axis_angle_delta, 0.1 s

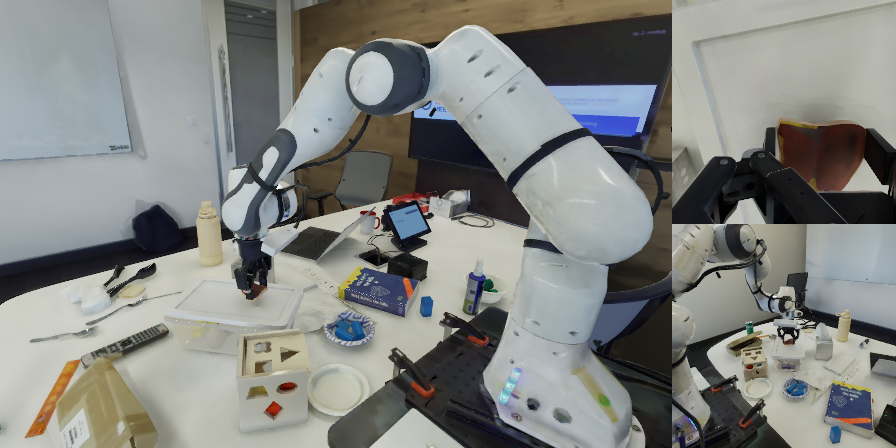R 635 160 158, -2 -4 -100, -47 88 -3, 65. Camera -99 561 659, 68 -64 -34, -67 -74 3

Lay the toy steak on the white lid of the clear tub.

position: 0.0 0.0 -1.2; rotation: 0.21 -0.70 -0.68 0.2; gripper: 2.5
